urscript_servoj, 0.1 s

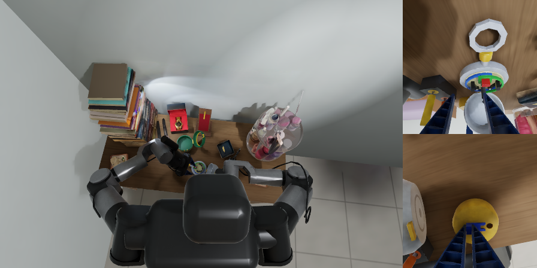R joints -43 -49 73 -125 -43 85 15, 196 -124 42, 1 1 -100, -33 -94 -1, 7. L joints -37 46 -53 -102 79 64 -27, 260 45 61, -18 -48 -86, 94 -34 0, 40. Camera 70 10 1239, 32 -1 -95, 1 -100 1
servoj([-0.7528, -0.8626, 1.2730, -2.1812, -0.7576, 1.4886, 0.2589]) # right
rq_move(237) # right
servoj([-0.6539, 0.8020, -0.9225, -1.7731, 1.3732, 1.1257, -0.4629]) # left
rq_move(155) # left

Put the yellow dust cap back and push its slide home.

servoj([-0.7528, -0.8626, 1.2730, -2.1821, -0.7567, 1.4886, 0.2589]) # right
rq_move(255) # right
rq_move(149) # left
